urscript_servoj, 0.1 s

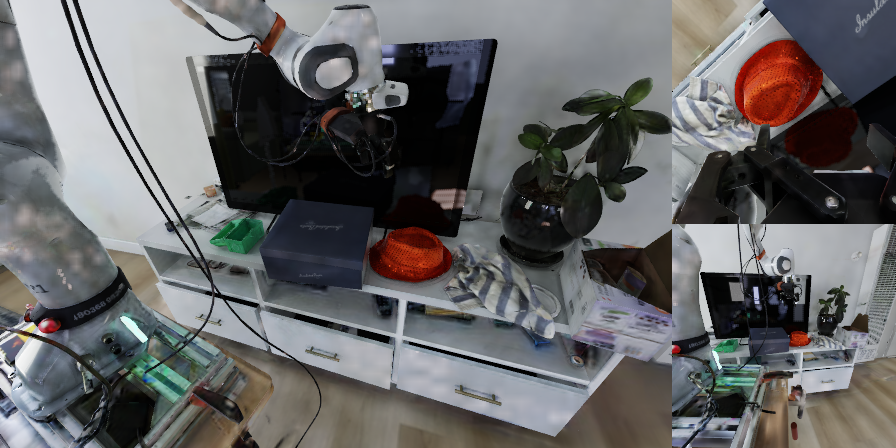R joints -27 12 -5 -119 10 145 -9, 545 -329 347, 22 -5 -97, 47 88 6, 87. Camera -94 -582 640, 71 43 -55, 48 -87 -6
servoj([-0.4781, 0.2125, -0.0828, -2.0814, 0.1754, 2.5342, -0.1648])
rq_move(0)

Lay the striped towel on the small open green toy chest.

servoj([-0.5787, 0.4941, -0.0718, -1.9035, 0.3245, 2.7837, -0.2316])
